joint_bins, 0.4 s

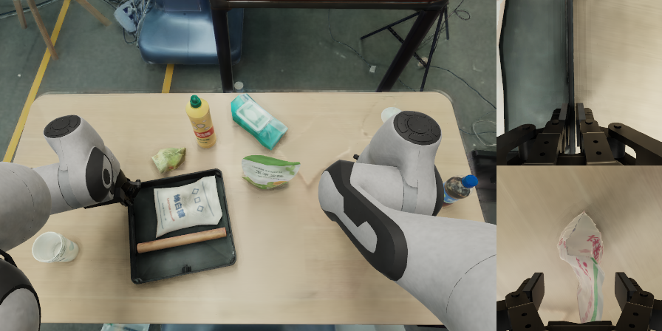R joints 9 5 -10 -137 1 141 69, 494 -261 141, -2 0 -100, -90 44 2, 60. L joints -3 20 14 -134 -10 143 138, 462 339 42, -17 -5 -98, -27 96 0, 6. Camera 246 -32 893, 38 5 -93, 8 -100 -2

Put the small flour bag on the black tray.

128 129 128 126 129 131 128 180 128 128 128 128 128 128 128 1
